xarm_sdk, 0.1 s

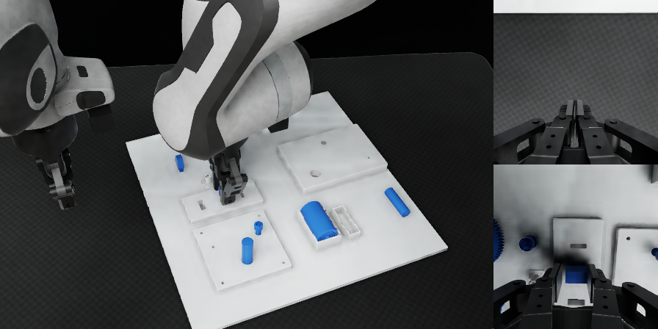R 478 -2 37, 0 0 -100, -95 -32 0, 25. L 409 208 109, 0 0 -100, -95 -31 0, 1. Camera -119 -2 700, 70 -4 -72, -5 -100 0
right.set_servo_cartesian([477.8, -2.0, 37.5, 179.8, 0.2, -71.3])
right.set_gripper_position(254)
left.set_servo_cartesian([408.8, 207.6, 109.4, 180.0, 0.0, -71.7])
left.set_gripper_position(13)

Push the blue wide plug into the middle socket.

right.set_servo_cartesian([475.8, -3.4, 35.7, 180.0, 0.7, -71.4])
right.set_gripper_position(335)
left.set_servo_cartesian([408.7, 207.6, 109.4, 180.0, -0.1, -71.8])
left.set_gripper_position(0)
